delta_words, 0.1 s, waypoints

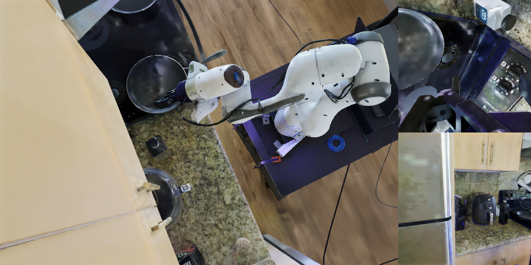R -132 1160 340, -69 73 0, -56 -53 -64, 72. Camera 1469, 0 98 18, 100 0 0

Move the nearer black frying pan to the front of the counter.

R right 50 down 100 away 60 tipnear 15 cw 22 tipright 5 open 1
